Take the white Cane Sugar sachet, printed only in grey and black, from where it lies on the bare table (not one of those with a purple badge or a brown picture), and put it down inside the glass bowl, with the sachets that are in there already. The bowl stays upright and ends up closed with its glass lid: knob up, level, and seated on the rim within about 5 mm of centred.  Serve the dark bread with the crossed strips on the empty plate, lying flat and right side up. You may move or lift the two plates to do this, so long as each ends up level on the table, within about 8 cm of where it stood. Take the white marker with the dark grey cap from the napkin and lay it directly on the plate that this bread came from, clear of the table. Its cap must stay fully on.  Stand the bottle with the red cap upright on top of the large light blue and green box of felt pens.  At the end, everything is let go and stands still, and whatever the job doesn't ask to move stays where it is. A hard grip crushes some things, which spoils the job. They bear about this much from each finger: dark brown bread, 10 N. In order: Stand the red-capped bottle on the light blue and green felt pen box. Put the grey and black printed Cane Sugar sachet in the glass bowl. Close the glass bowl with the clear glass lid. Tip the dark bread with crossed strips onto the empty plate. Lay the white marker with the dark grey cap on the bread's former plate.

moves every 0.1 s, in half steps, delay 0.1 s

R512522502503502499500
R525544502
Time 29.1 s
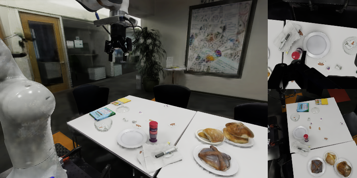C517 R479521413492598482417504556087e413453330

R540568505505506498500
R551584505505508498500
R554588502506508496500
R556590502506508496500
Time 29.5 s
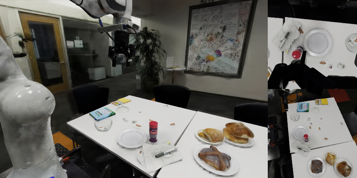C517 R483530415492598484419503558087e415453331

R554588502506508496500
R554586502506506496500
R555586500506506494500
R557586500506506494500
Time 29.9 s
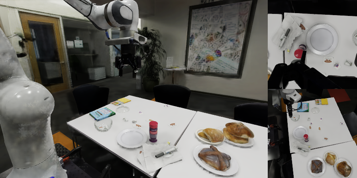C517 R490543416493599487421503562087e418452335

R555584500506506494500
R555586500506506496500
R557586500506506496500
R556586502506504496500
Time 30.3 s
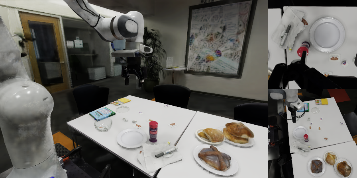C517 R498555416495599490424503565087e422453340

R556586502508504496500
R556586504508506496500
R554586503508506496500
R551586505510506497500
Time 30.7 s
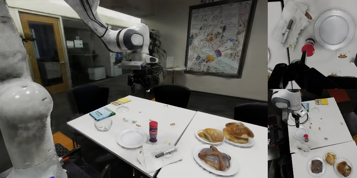C517 R506568416497600492426503568087e428454346

R551586507509506499500
R551586507509506499500
R551582507507506498500
R549574506507506498500
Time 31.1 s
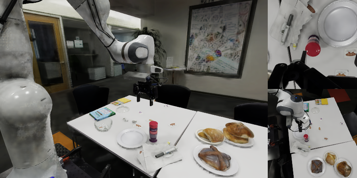C517 R512581417498600495429502570087e435456353

R544562507507504498500
R539548509507504498500
R535538508507502498500
R527522507
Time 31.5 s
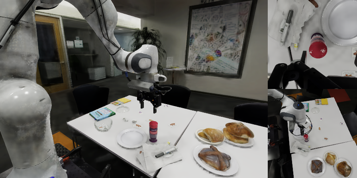C517 R517590417499600497431501573087e440458358

R523518506
R523514506
R521516505504500499500
R521518505
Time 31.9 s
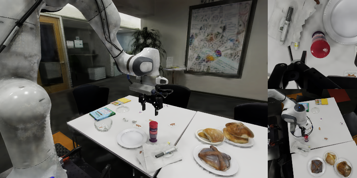C517 R519594418499600498432501573087e443460360

R521518505504502499500
R521518505
R520514505
R518508504
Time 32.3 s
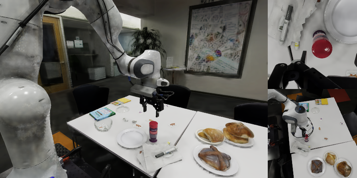C517 R521596418499600498432501574087e444461362

R516504503
R513500505
R511500504
R509500503
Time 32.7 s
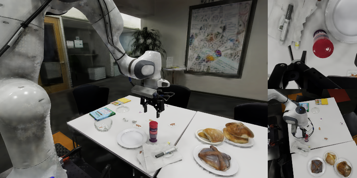C517 R521597418499600499433501574087e445461363

R508500501
R506502500
hold
hold
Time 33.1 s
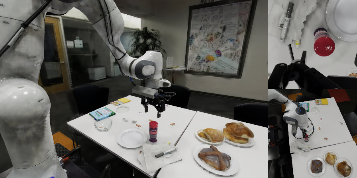C517 R523597418499600500432500574087e445461363

hold
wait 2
R500520500
R503542497
R503564497
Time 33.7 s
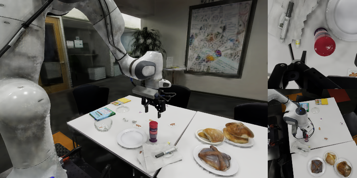C517 R523598418500600500432500574087e446462363

R502572494
R502568494
R501556496
R501542498
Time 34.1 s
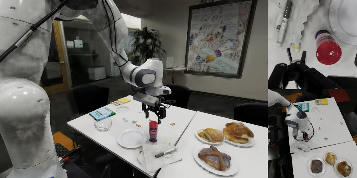C517 R524607417499600500432500574087e450465367

R502526501
R501518503
R501516503
R501516503
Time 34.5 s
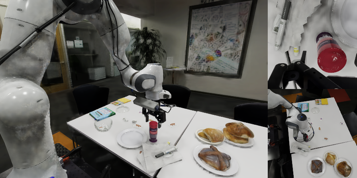C517 R524612417499600500432500574087e453467370

R499518502
R499520502
R499518502
R499514502
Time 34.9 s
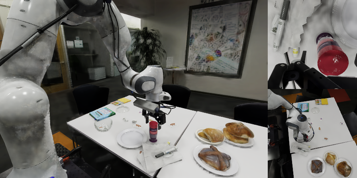C517 R524615417500600500432500574087e454469371

R501508503
hold
hold
hold
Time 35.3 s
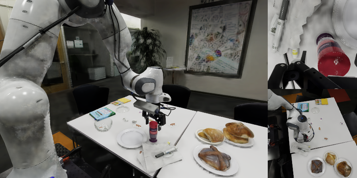C517 R524616417500600500432500574087e454469372

hold
R498500499500500500460
R498500499500500500460
R498498499500500500460
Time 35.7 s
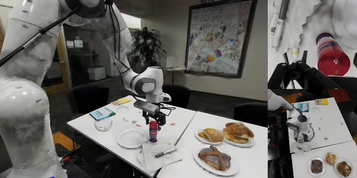C517 R524616418499600500432500574079e455469371

R498498499500500500460
R498498499500500500460
R498498499500500500460
R499500497500500500460
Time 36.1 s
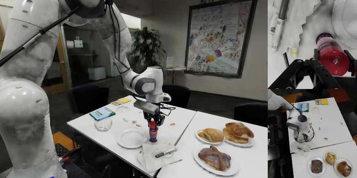C517 R524616418499600500432500574050e455469371

R499500497500500500460
R499500497500500500460
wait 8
R498474499
R500450500
R479422518
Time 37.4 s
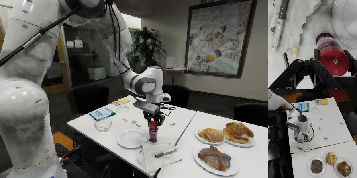C517 R524616418500600500432500574050e454469371

R454398535500502500490
R430412550
R412436559496506501490
R408464560495506502490
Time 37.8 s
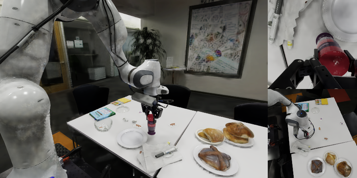C517 R520606424500600503432498574050e449465368

R430482539493506502490
R435490537493506502490
R438490540494506500490
R431488548494506500490
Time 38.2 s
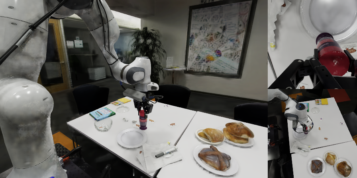C517 R509604432499600502433498574050e444463369

R442486541494506498490
R441484543494506498490
R438484546494506498490
R431484553496508499490
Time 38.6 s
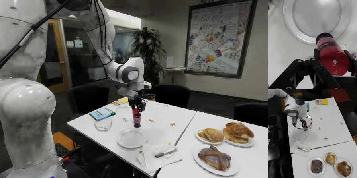C517 R500605440499600502434498575050e442463371

R445484543496506499490
R444484546496506499490
R445484549496506499490
R438484559495508496490
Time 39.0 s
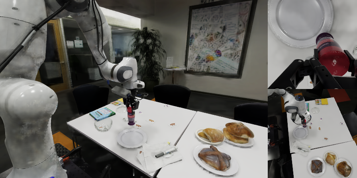C517 R490605447498600502436498576050e439463372

R449486550495506496490
R448488554495506496490
R447490556494506498490
R441492562494506498490
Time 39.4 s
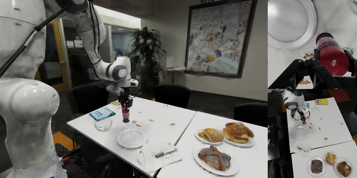C517 R481604454499600502437497577050e437463374

R453494552494506498490
R450498555492506497490
R448498559492506497490
R440498564492508497490
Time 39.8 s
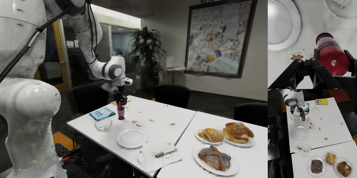C517 R472603462499600503438497578050e434464376

R452498553492506497490
R449500557492506497490
R448500559492506497490
R441498567492508497490
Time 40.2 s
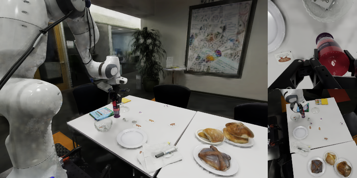C517 R464603470499600503439497579050e432466380

R452498553492506497490
R449500557492506497490
R448500559492506497490
R440500566492508497490
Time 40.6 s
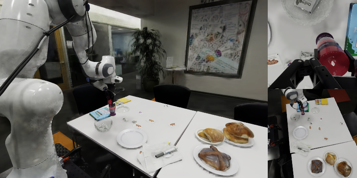C517 R455603478498600503440496580050e431468383

R452500555492506497490
R449500557493506496490
R448502560491506495490
R440500566491508495490
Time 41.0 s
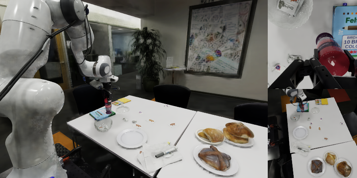C517 R446603485498600503442496581050e428470387

R452500555493506496490
R448502559493506496490
R448502560493506496490
R442502565491508495490
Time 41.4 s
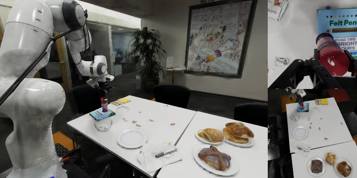C517 R437603493497600503443496582050e426473392

R452502555491506495490
R460516550494506494490
R469526540494506494490
R476532532494506494490
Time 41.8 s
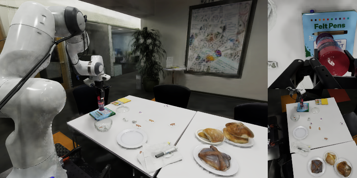C517 R429603500497600503444496583050e424477396

R480532529494504494490
R485524525494504494490
R491520520494504494490
R497518514494504494490
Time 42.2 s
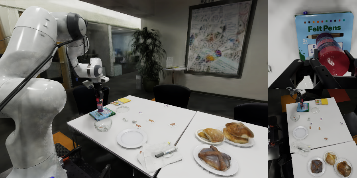C517 R426608503497600502445497583050e423481400

R499518510494504494490
R500520506496504494490
R500518506496504494490
R500518506496504492490
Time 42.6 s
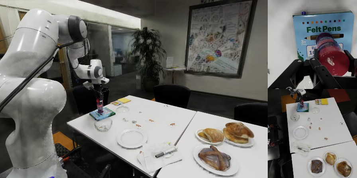C517 R426610504497600501445497583050e423483401

R501512509498504493490
R501508511498502493490
R501508511498502493490
R501508511498502493490
R501508511498502493490
R501508511498502493490
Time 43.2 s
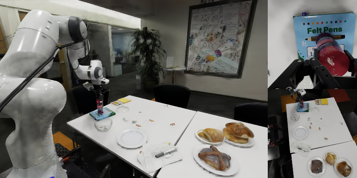C517 R426611504497600501445498584050e423483402

R501508509498502495490
R500506506
R503506503
R504506501
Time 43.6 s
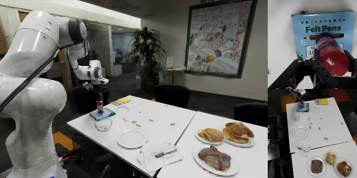C517 R425611505499600501446499584050e422484402

R503506499
R503506497
R503506497
R503506497498500499538
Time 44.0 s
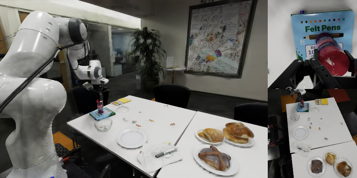C517 R425612505499600500446499584050e422485403

R503506497498500499538
R503506497498500499538
R501502496500500500530
R501496496500500500520
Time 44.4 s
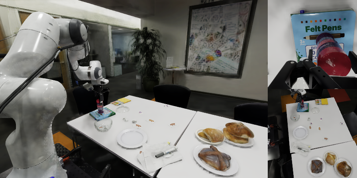C517 R426613505500600500446500584072e422485403

R499490496500500500510
R499490497
R499492496
R500492494
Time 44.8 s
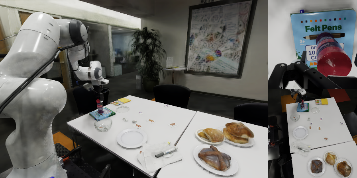C517 R426613506500600500446500584087e422486404

R500492494
R500494494
R499496491
R499498491
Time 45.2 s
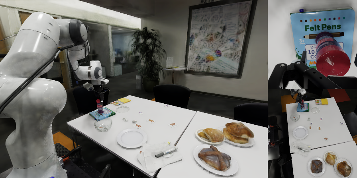C517 R426612506500600500446500584087e422485403

R499474491
R499450491
R520424486
R540410476
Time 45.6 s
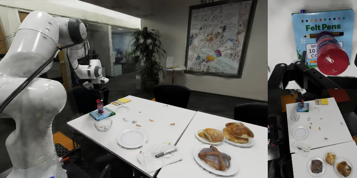C517 R426609506500600500446500584087e422484402

R563432462
R579462455
R586490451
R586514451501496503484
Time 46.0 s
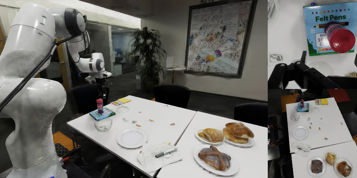C517 R435598502501600499448501585087e424477396

R582524456501496503484
R576528463503496503487
R572536469505496504500
R570544473507496504500
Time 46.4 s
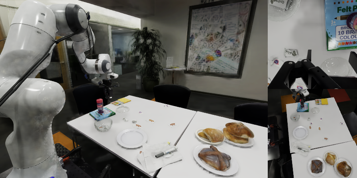C517 R449601494502600497448504585071e428476394

R569548477507496504500
R568554479507496504500
R567560483507496504500
R567566485509496505500
